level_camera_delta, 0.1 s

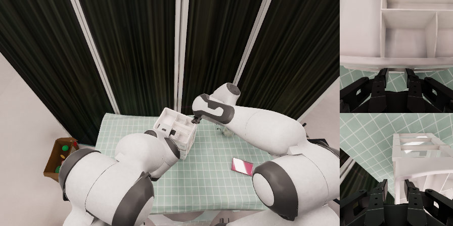R 143 820 602, -37 91 20, -48 -1 -88, 30. L -11 920 499, 22 89 41, 89 -1 -46, 30. Camera 1073, 0 79 62, 100 0 0

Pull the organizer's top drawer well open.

R493508506501498500501 L505507509501501500501
